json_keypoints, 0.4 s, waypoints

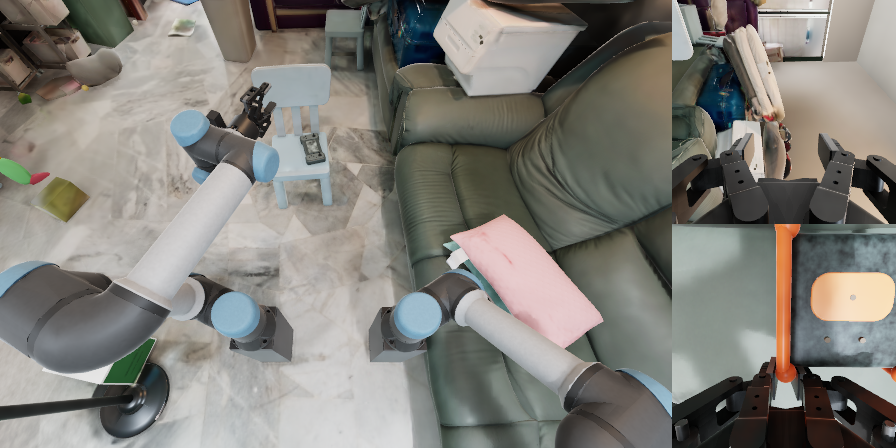R -613 -771 534, 12 4 -99, -98 -12 -13, 13. L 519 161 954, 90 -42 11, -11 2 99, 58. Camera -181 -29 1494, 49 1 -87, 1 -100 0
{"right": {"points": [-627.1, -776.1, 652.8, -596.4, -768.9, 535.8, -628.9, -773.0, 531.7]}, "left": {"points": [410.8, 211.8, 941.3, 514.5, 161.7, 992.7, 523.0, 160.3, 915.4]}}

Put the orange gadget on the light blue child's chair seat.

{"right": {"points": [-626.2, -770.3, 667.9, -604.0, -763.3, 549.8, -623.7, -765.7, 547.6]}, "left": {"points": [410.4, 212.0, 941.9, 514.4, 161.8, 992.6, 522.7, 161.0, 915.7]}}
